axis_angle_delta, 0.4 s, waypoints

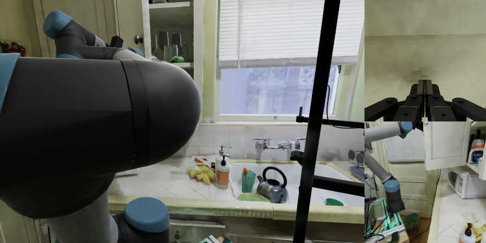R 329 -101 609, 39 -83 -41, -17 37 -91, 1. Camera -412 160 573, 81 -55 -22, -56 -83 -2

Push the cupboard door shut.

position: 12.4 -11.7 -0.2; rotation: 0.33 0.12 -0.94 2.7; gripper: 0.0
